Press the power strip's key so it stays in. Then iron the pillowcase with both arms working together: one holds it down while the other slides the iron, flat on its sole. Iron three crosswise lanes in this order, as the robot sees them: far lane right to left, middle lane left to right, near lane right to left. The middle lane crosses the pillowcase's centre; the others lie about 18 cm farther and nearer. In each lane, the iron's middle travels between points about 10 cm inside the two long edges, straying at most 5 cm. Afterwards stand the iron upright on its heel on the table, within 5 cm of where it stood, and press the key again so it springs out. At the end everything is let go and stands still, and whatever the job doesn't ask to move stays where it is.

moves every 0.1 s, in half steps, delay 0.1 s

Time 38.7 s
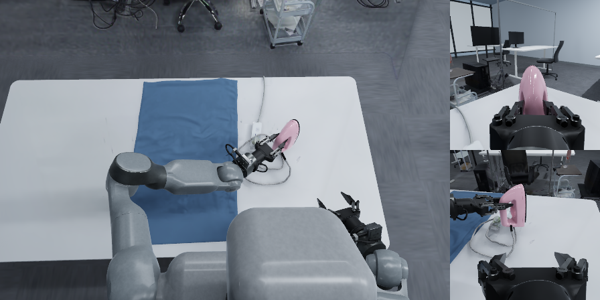C568 R600774324473557578595504530089e602719172 L568782384572518567569498427037e439719318

L552502600513500488490e584556489
L541502583510498489490e574554482
Re523470498 L521500560506496492490
Re528468498 L513494540505498494490
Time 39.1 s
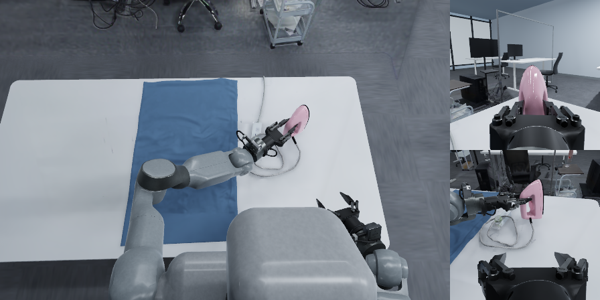C568 R600774324473557578595504531089e604717172 L579785400573509567568498426037e455729316

R497504496 L507488521
L504488511
L504486504
L506484501
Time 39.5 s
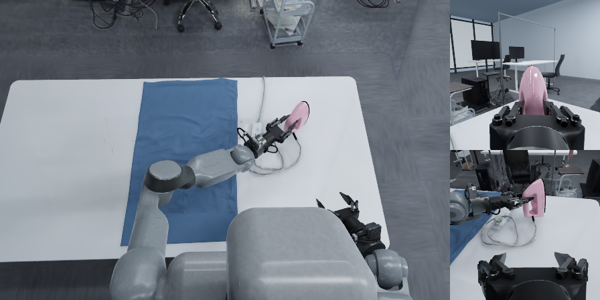C568 R599774324472557577595504531089e607714172 L579785404573507568568499427037e459730316

L506482501
L506482501
L505488503
L504492502
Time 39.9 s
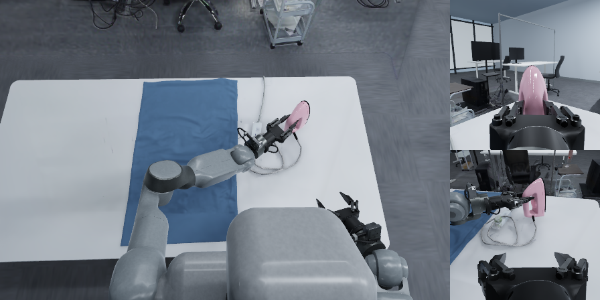C568 R599774324473557577595504531089e607714172 L580784404573506568568498427037e459730316

L502494501
L499496502
hold
hold
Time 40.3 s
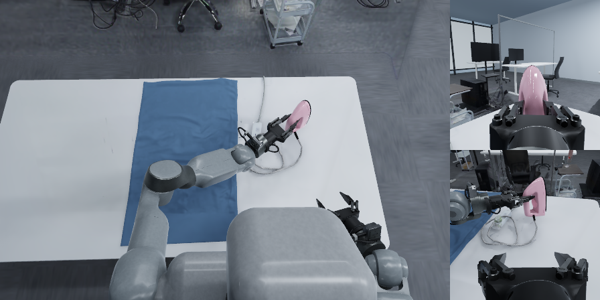C568 R599774324473557577595504531089e607714172 L580784404573505568568498427037e459730316

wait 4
L495510497
L490518493504500497490
L480542486507500495490
L473564478508500493490
